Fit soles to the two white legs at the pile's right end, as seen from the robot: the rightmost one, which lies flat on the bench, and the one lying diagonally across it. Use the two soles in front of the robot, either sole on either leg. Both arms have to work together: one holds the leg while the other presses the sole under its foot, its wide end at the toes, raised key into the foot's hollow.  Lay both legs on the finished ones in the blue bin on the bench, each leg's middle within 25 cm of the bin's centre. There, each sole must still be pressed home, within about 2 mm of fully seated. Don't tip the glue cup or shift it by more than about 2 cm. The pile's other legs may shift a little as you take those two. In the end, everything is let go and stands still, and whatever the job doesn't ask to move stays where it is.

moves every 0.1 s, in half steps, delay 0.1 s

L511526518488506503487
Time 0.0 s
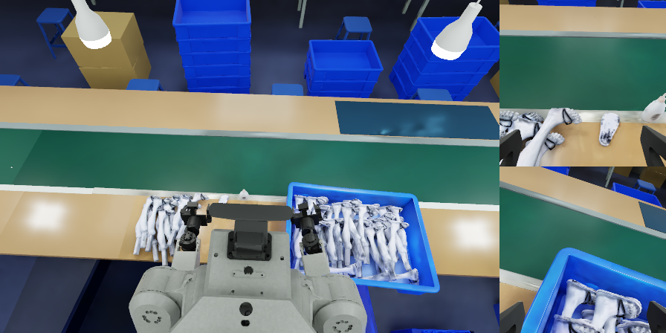C557 R563797386501535594596475508089e570788227 L443802389505536593600498496089e443789231

R504502496 L524552539478514505487
R502502496 L537582566466522510492
L542592584460526512500
L544602592457528514500e443536655
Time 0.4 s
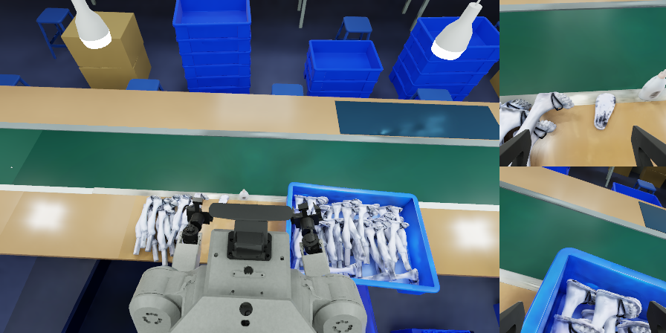C557 R563797386501535594596475508089e570788227 L447814395511552585599500487075e438792241

L544608598453530514500e442528673
L547620602451530514500e446518685
L549632606449530514500e455508698
L544636596461524514500e476504673
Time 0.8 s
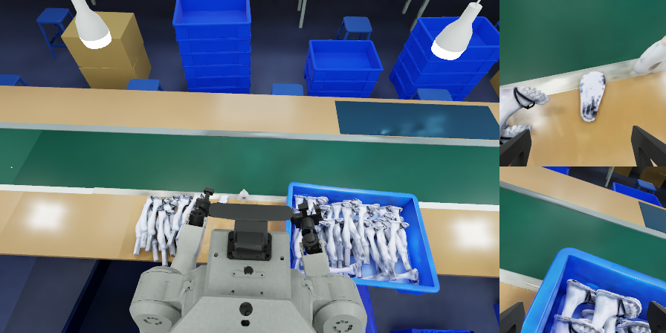C557 R563797386501535594596475508089e570788227 L455831407519571568596500472075e431796262

L540636586468518511500e495500648
L529616567480510509500e507498610
L520586547488504505500e513498573
L509534526
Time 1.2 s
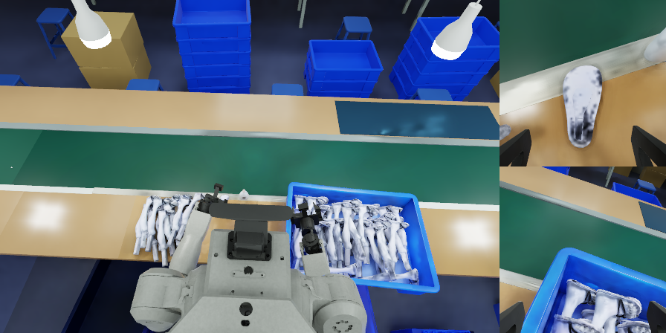C557 R563797386501535594596475508089e570788227 L461852418520582554593501464075e429797281

L504500510
L506496506
L506496504
L504496502
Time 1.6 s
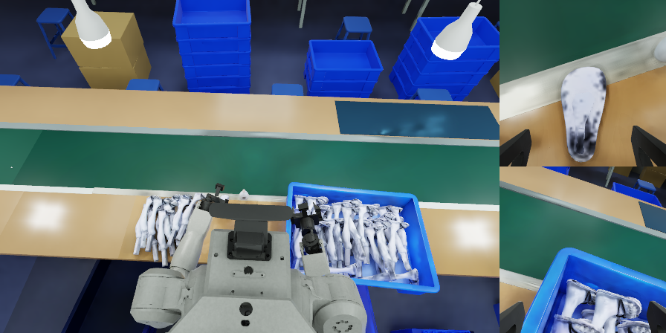C557 R563797386501535594596475508089e570788227 L461855420520582553593501464075e430797285

L502496502
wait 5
L504508510500500500492
L511516522500500500492
L516524537500498500495
L522530543
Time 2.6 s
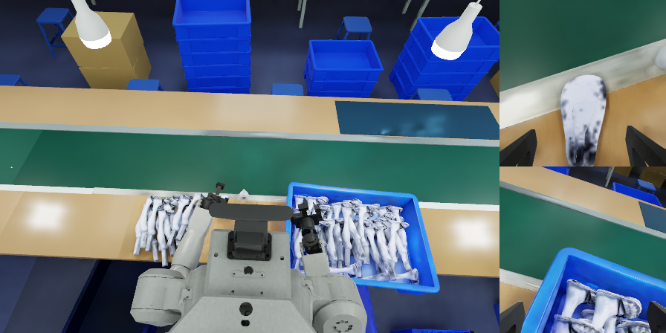C557 R563797386501535594596475508089e570788227 L462857423520582553593500464067e431797288

L520534535502498500500
L513532525
L505528512
L500526502
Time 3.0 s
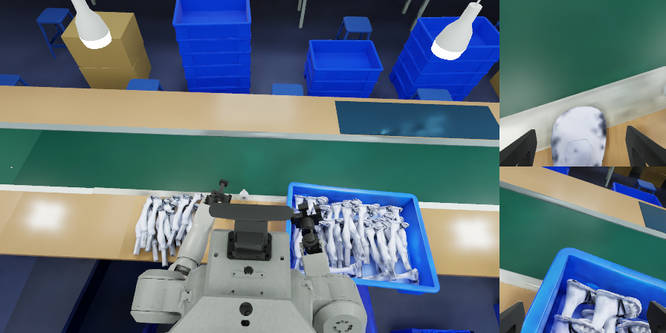C557 R563797386501535594596475508089e570788227 L466862429520581555594500465067e436796294

L496518500
L498514498
L498510500
L500510500
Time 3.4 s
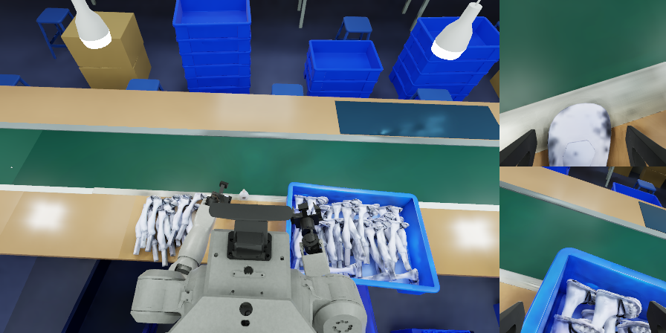C557 R563797386501535594596475508089e570788227 L465865429520582554594500465067e436796295

L500510500
L500510500
L500508500
L498504500
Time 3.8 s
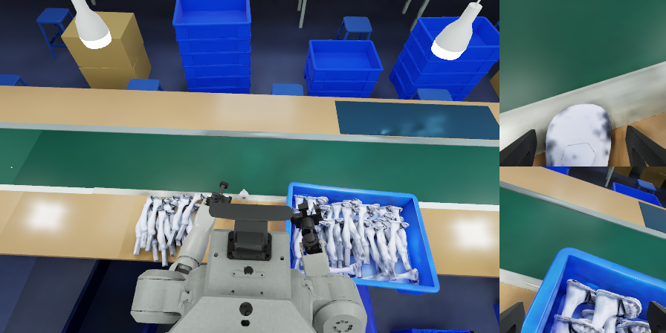C557 R563797386501535594596475508089e570788227 L466866429520582554594500465067e436796295

L498504498
L498504498
L498504498
L498504498
L500504498
L498504498
R500500500500500500472 L498504498498498500460
R502500500500500500472 L498504498498498500460
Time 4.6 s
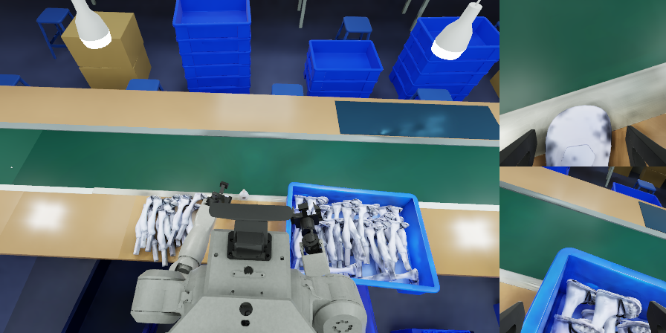C557 R563797386501535594596475508083e570788227 L465866429519581555594501465061e437796295

R500500500500500500484 L506502496498500498460
L506502496498500498460
L506500498500500498460
L506500498500500498460
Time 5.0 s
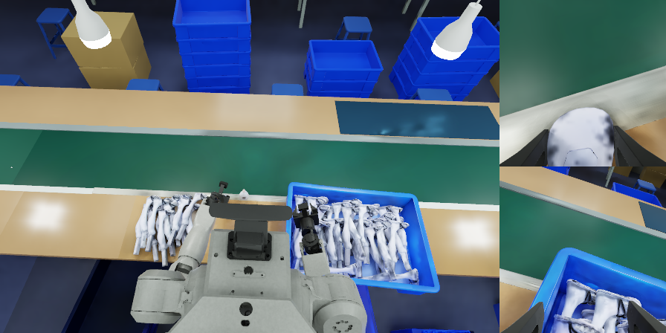C557 R563797386501535594596475508060e570788227 L464866430518581555594502466048e437796296

L504500500
hold
R482494503512490493500 L498484500
R462490506522482489500 L496470500
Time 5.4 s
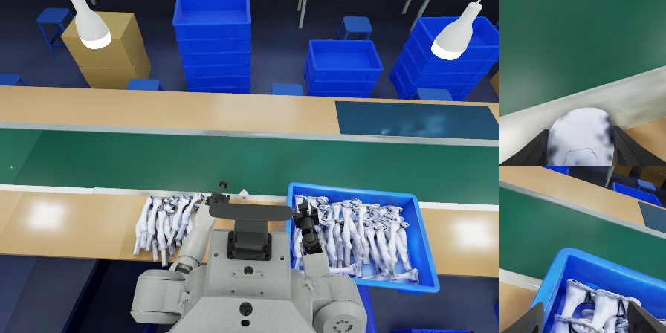C557 R562796386501534594596474509060e571788227 L465866430519582555594501466048e437796295

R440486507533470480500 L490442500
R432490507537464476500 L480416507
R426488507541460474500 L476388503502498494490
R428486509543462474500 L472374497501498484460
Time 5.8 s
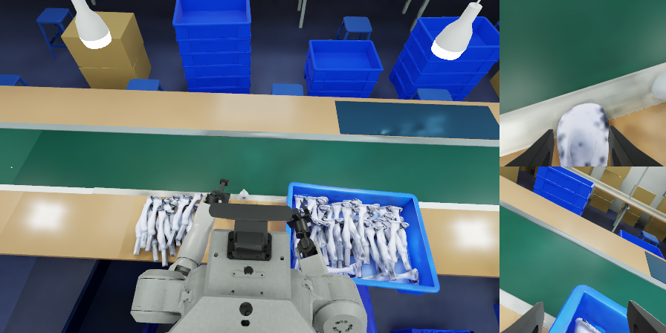C557 R550793387483512598589459520060e579786228 L467855428522582553594497465031e434796293

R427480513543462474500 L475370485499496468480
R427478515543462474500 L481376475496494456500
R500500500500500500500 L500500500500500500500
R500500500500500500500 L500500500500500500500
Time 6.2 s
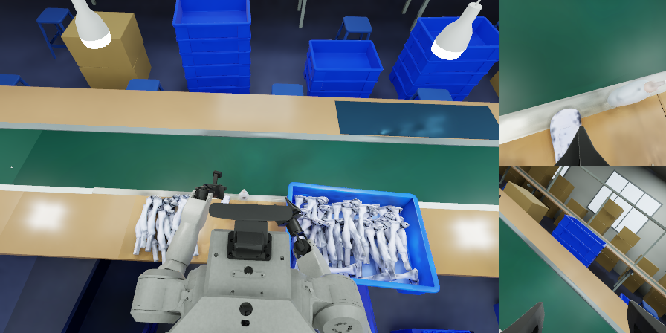C557 R536790389460491591576440527060e588786234 L466836427535577553592480467000e425795292

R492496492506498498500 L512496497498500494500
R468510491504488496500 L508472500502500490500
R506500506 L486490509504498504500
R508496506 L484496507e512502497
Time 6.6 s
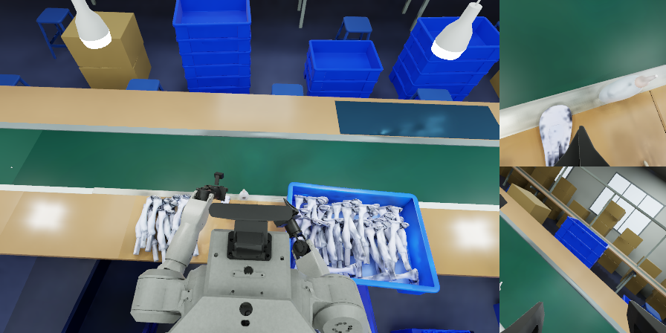C557 R534790387459490591575440527060e588786234 L469837425539577551591476466000e424795292

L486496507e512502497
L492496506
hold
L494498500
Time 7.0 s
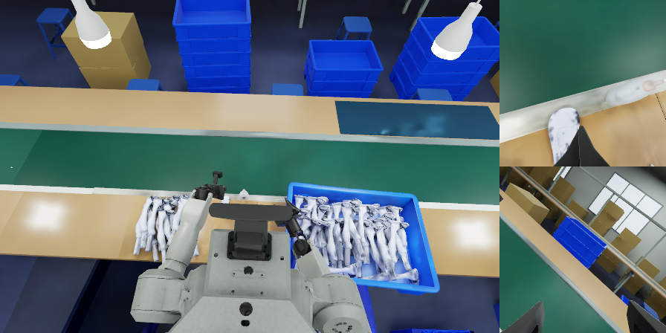C557 R535790388460490591575440527060e588786234 L468836426537577552592478467000e425795292

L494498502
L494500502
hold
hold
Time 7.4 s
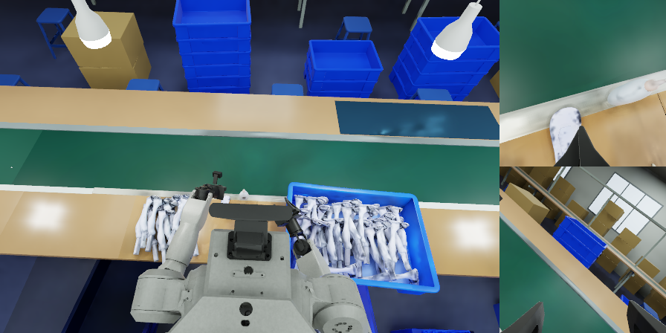C557 R535790388460490591575440527060e588786234 L467836426537577552592479467000e424795291

hold
L487510483503508512540
L475520467505516522540
L460546452505526532540
L448566448508530538540e391468485
L465574478505518526535e434478505
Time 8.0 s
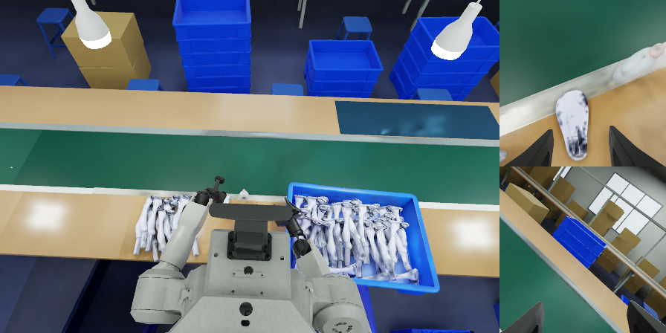C557 R535790388460490591575440527060e588786234 L464841420532580551589493454048e416793289

L488578505503506512521
L507562516500500504507
L519532519
L513508515
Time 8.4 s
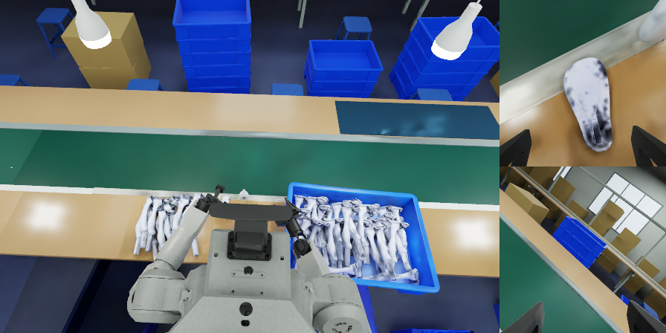C557 R535790388460490591575440527060e588786234 L462856418528583549586501449076e410791290

L503500512
L498498506
L498498504
L498498504
L498498504
L498498504
L498498504
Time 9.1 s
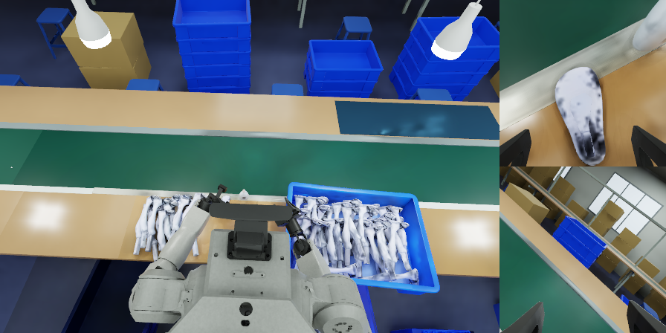C557 R535790388460490591575440527060e588786234 L464856419528582550586501449076e412792291

hold
hold
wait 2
L504506510500500498492
L511514520500498498492
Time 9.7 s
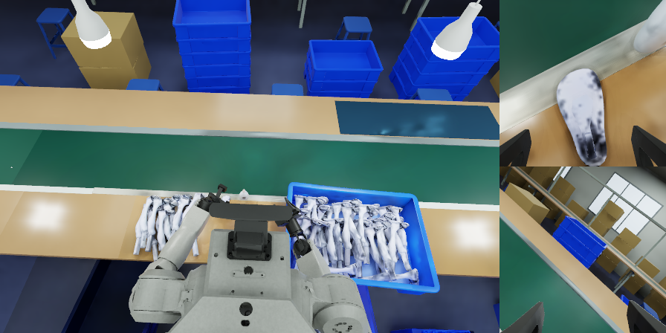C557 R535790388460490591575440527060e588786234 L463856419528582550586501449074e412792292

L517520531498498498494
L528522539
L528524535
L519524527
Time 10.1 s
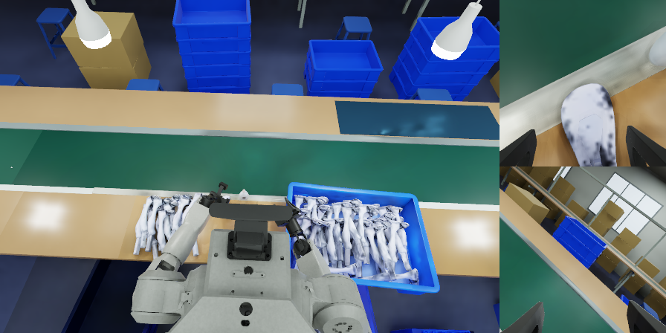C557 R535790388460490591575440527060e588786234 L465861425528582550587501450067e416792297

L511522512
L506520502
L506514498
L504512498
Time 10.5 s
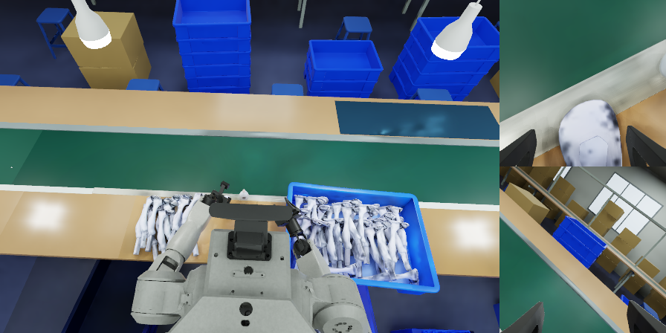C557 R535790388460490591575440527060e588786234 L466865428528582550587501450067e419792301

L506508498
L506506500
L506506500
L506508498
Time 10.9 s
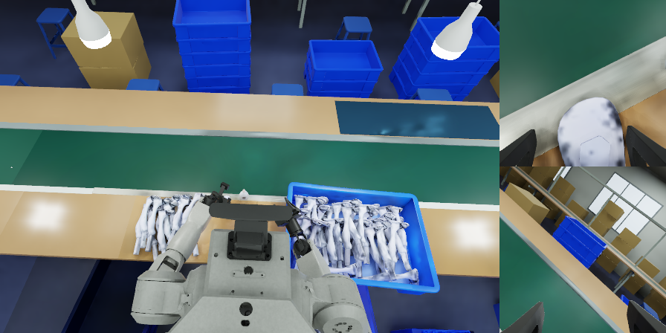C557 R535790388460490591575440527060e588786234 L466866428528582550587501450067e419792301

L508508498e494498504
L506506496e492498504
L506506496
L502504496
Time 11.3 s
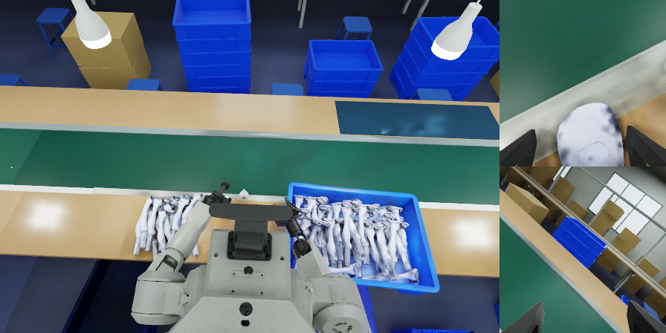C557 R535790388460490591575440527060e588786234 L466866428528582550587501450067e418791302

L504504496
L502506494
L502504496
L502504496
L502504498
L502502498
L502502498500500500460
L502502498500500500460
L502502496498500498460
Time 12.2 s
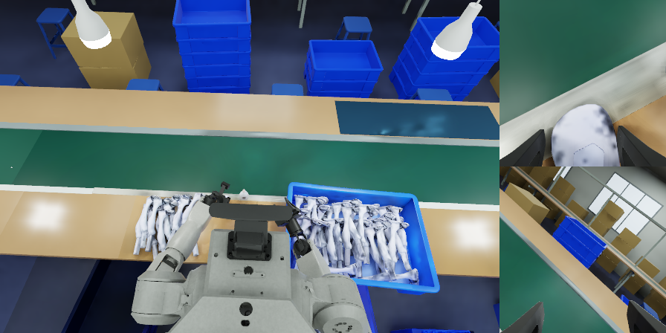C557 R535790388460490591575440527060e588786234 L466866429528581551587501450051e418791302

L504502496498500498460
L504502496498500498460
L504502496500500500460
R484496503508492496500 L500488496
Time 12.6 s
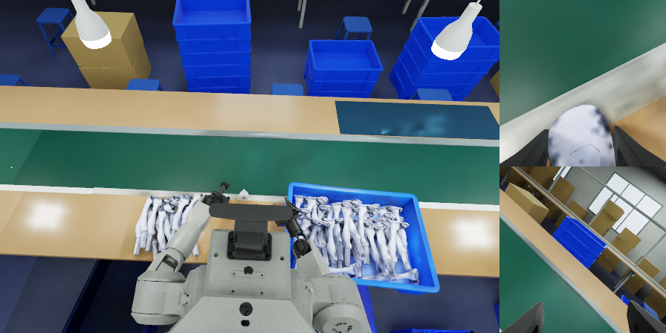C557 R535790388460490591575440527060e588786235 L466866429528581551587501450048e418791302

R468490503516482493500 L498472498
R448486508524470489500 L492444498
R440482511527466485500 L484412511
R437480515531464483500 L474382511504496492490
